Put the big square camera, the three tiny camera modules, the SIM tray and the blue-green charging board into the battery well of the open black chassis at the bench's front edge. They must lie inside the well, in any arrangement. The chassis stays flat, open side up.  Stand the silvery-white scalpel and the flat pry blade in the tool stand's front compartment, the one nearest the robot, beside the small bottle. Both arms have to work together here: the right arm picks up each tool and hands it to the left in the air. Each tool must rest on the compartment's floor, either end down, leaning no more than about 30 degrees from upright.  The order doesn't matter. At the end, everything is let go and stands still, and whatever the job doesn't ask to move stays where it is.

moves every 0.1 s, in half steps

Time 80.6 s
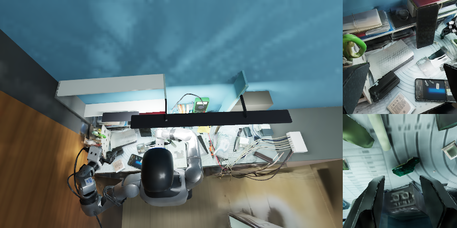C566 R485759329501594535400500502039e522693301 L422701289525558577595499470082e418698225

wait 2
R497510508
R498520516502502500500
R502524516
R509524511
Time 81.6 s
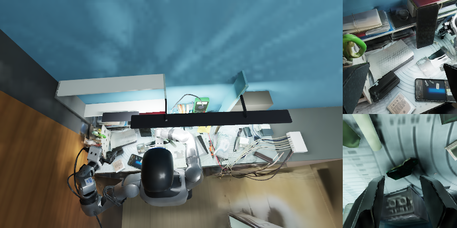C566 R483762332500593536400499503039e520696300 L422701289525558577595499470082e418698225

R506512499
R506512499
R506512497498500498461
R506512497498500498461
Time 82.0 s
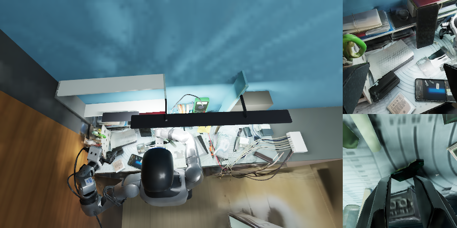C566 R483763333500593536400499503015e519696300 L422701289525558577595499470082e418698225

R506510497498500498476
R505510495
R505510493
R505510495
R505510495
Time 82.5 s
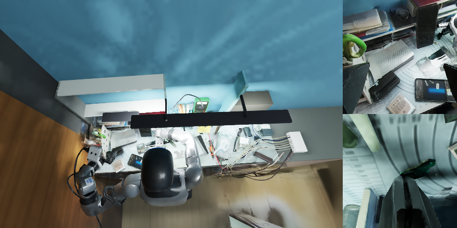C566 R483763333500593537400499503000e519696300 L422701289525558577595499470082e418698225

R505508495
R507508495
R507508493
R505494489
R506478483
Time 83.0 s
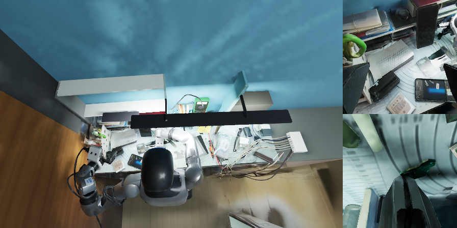C566 R484763332501593536400500503000e520696300 L422701289525558577595499470082e418698225

R498482484498492498540
R487486492504484500540
R484494498506480501538
R486496498506478501518
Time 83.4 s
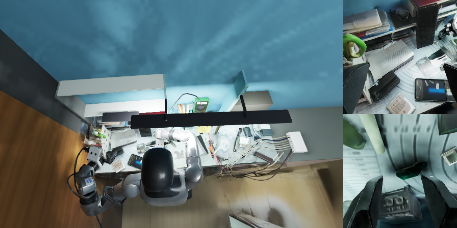C566 R483761330498593537400500495045e521694301 L422701289525558577595499470082e418698225

R494496503504488500506
R498496502502494500500
R500496504
R500496504
R499494506
R500494504
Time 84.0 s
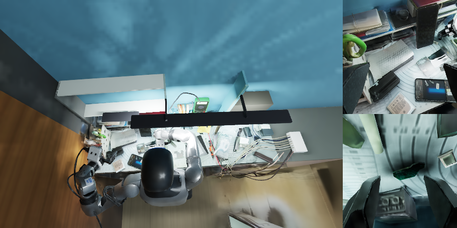C566 R482761330497593538400500490048e521694301 L422701289525558577595499470082e418698225

R500496502
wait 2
R502504504500506500500
R502510504500510500500
R502514504498510500500
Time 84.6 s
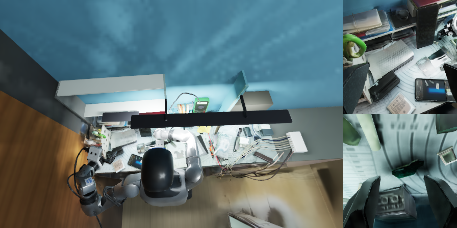C566 R482762331497592539400500492048e520694301 L422701289525558577595499470082e418698225

R502514500498506500500
R502512498
R500512496
R500512496
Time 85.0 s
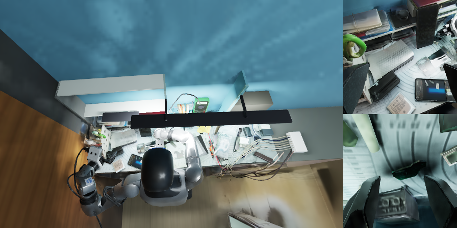C566 R482763332498592539400500494048e519695300 L422701289525558577595499470082e418698225

R502510496
R502510496
R503510494
R503508494
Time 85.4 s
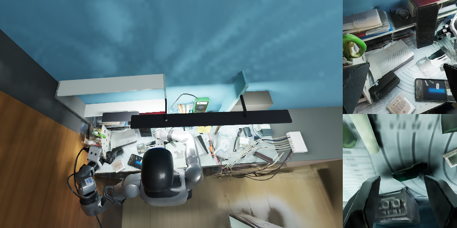C566 R482763332498592539400500494048e519696300 L422701289525558577595499470082e418698225

R501508494
R501506494
R503506494
R502506496
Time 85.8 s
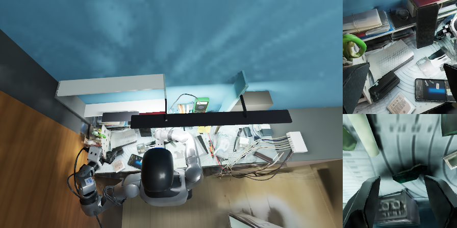C566 R482764332498592539400500494048e519696300 L422701289525558577595499470082e418698225

R500504496
R500504498
R500504498
R500502496498500500468
R503502494498500500468
R501504494498500500481
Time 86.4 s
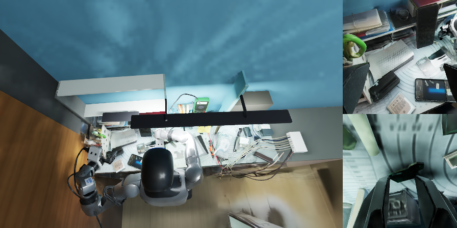C566 R482764332498592539400500494027e519696300 L422701289525558577595499470082e418698225

R500502496498500500490
R500502498498500500490
R498502496498500500490
R500502496
R500502496
R498502496
hold
R499486490
R496468479
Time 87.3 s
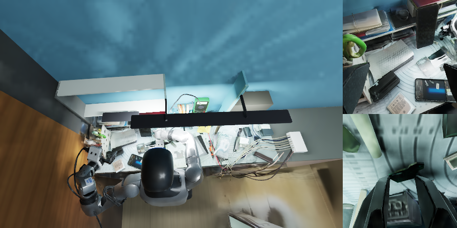C566 R483763330499593537400501494027e519696300 L422701289525558577595499470082e418698225

R474464452500492502490
R449464437502486504490
R430476415502478504490
R419480406502476502490
